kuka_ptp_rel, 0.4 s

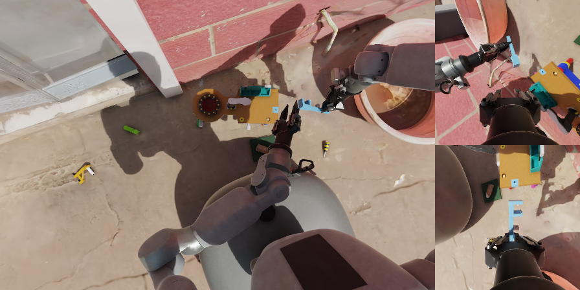R joints 40 49 -131 82 68 -15 -36, 364 -332 162, -20 17 -96, 91 -33 -25, 11. L joints 42 -70 44 -102 95 23 37, 404 -188 281, 71 -57 -42, -1 59 -81, 36. Camera 312 99 1142, 5 -2 -100, -32 -95 0

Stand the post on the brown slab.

R: PTP_REL {A1 0.32, A2 0.26, A3 4.72, A4 -1.42, A5 3.10, A6 -3.74, A7 -4.55}
R: GRIP(0.0)
L: PTP_REL {A1 1.94, A2 -0.78, A3 -1.00, A4 2.17, A5 -2.31, A6 0.71, A7 -3.61}
L: GRIP(36.5)
